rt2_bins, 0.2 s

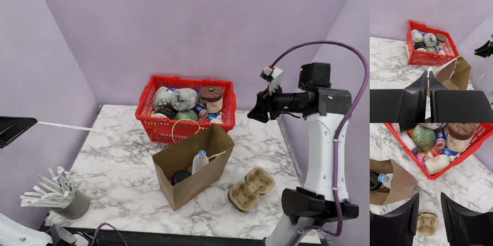R 412 -245 376, 56 62 -54, 74 -68 -1, 40. L 210 346 521, 93 -36 -6, -29 -82 49, 3. Camera -42 -24 833, 64 3 -76, 5 -100 1

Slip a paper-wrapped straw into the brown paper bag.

0 128 128 128 128 128 128 137 131 107 131 134 125 102 255
